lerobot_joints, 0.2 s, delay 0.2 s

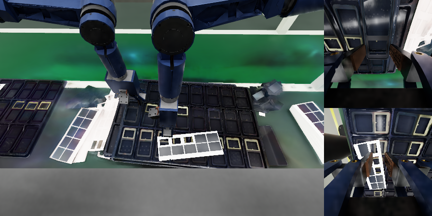R joints -155 -81 84 -66 79 5, 237 -12 112, 0 0 -100, 100 -7 0, 25. L joints -14 60 -97 85 -76 -77, 370 118 84, 20 -3 -98, 12 99 0, 48. Torso joints 84. Base. Head 0 57. Camera 22 2 570, 55 1 -84, 0 -100 -1
{"right_j1.pos": -155.1, "right_j2.pos": -81.3, "right_j3.pos": 83.9, "right_j4.pos": -66.1, "right_j5.pos": 78.7, "right_j6.pos": 5.0, "right_grip.pos": 33, "left_j1.pos": -14.3, "left_j2.pos": 59.6, "left_j3.pos": -96.5, "left_j4.pos": 85.4, "left_j5.pos": -75.6, "left_j6.pos": -76.8, "left_grip.pos": 63, "t1.pos": 83.6, "forward.pos": 0.0, "left.pos": 0.0, "turn_left.pos": 0.0, "pan.pos": 0.0, "tilt.pos": 57.3}

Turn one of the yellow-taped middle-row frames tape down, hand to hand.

{"right_j1.pos": -155.3, "right_j2.pos": -81.3, "right_j3.pos": 83.9, "right_j4.pos": -66.4, "right_j5.pos": 78.5, "right_j6.pos": 5.1, "right_grip.pos": 35, "left_j1.pos": -13.8, "left_j2.pos": 59.9, "left_j3.pos": -96.5, "left_j4.pos": 86.0, "left_j5.pos": -75.4, "left_j6.pos": -77.0, "left_grip.pos": 56, "t1.pos": 83.6, "forward.pos": -0.1, "left.pos": -0.1, "turn_left.pos": 0.0, "pan.pos": 0.0, "tilt.pos": 57.2}
